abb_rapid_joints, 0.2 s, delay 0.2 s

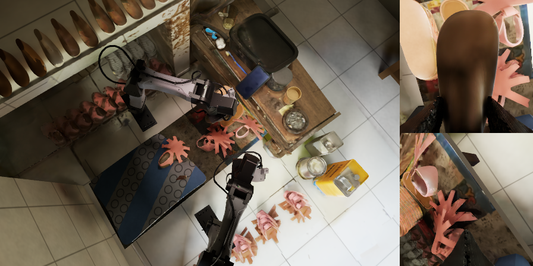R joints 35 68 55 -48 -4 72, 232 -155 162, 35 32 -88, -51 -72 -47, 0. L joints -49 101 100 -76 -8 -42, 265 68 205, 25 -7 -97, -11 -99 4, 43. Camera 16 -180 1311, 13 19 -97, 84 -54 0
T_ROB_R: MoveAbsJ [34.6,68.1,55.0,-48.2,-3.8,71.8], vmax, fine, tool0;
T_ROB_R: g_MoveTo 0.0;
T_ROB_L: MoveAbsJ [-48.9,101.3,99.8,-75.6,-8.2,-41.9], vmax, fine, tool0;
T_ROB_L: g_MoveTo 42.6;

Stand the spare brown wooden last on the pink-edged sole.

T_ROB_L: MoveAbsJ [-45.4,117.1,115.4,-79.9,-12.3,-53.8], vmax, fine, tool0;
T_ROB_L: g_MoveTo 0.0;
